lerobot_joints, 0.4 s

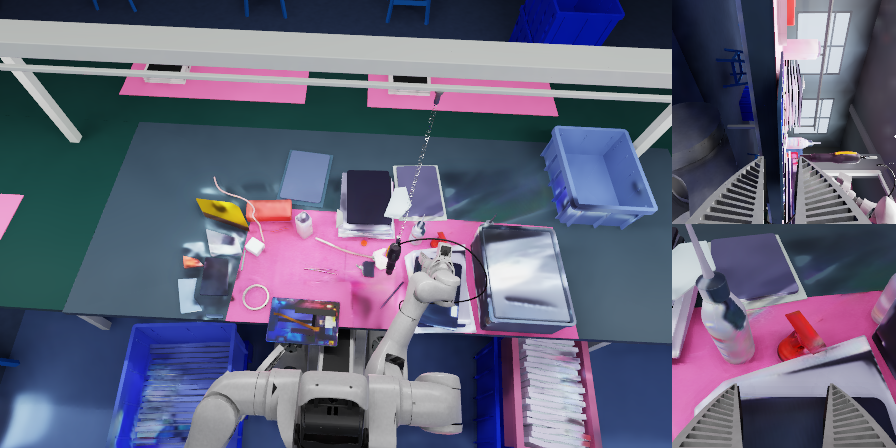R joints -77 21 12 -126 -91 -75 74, 540 -331 68, 65 -10 -75, -16 -99 0, 82. L joints 147 22 -9 -94 -82 24 -64, 190 192 6, 84 -55 -1, 0 -1 100, 30. Camera -104 -6 1400, 50 2 -87, 6 -100 1
{"right_j1.pos": -77.2, "right_j2.pos": 20.9, "right_j3.pos": 11.9, "right_j4.pos": -125.9, "right_j5.pos": -90.6, "right_j6.pos": -75.1, "right_j7.pos": 74.4, "right_grip.pos": 68, "left_j1.pos": 147.0, "left_j2.pos": 21.7, "left_j3.pos": -9.3, "left_j4.pos": -93.7, "left_j5.pos": -82.1, "left_j6.pos": 23.8, "left_j7.pos": -63.8, "left_grip.pos": 25}

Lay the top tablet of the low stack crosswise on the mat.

{"right_j1.pos": -77.6, "right_j2.pos": 21.4, "right_j3.pos": 12.3, "right_j4.pos": -126.0, "right_j5.pos": -89.2, "right_j6.pos": -74.4, "right_j7.pos": 72.9, "right_grip.pos": 68, "left_j1.pos": 146.8, "left_j2.pos": 21.7, "left_j3.pos": -9.2, "left_j4.pos": -93.6, "left_j5.pos": -82.3, "left_j6.pos": 24.1, "left_j7.pos": -63.9, "left_grip.pos": 25}
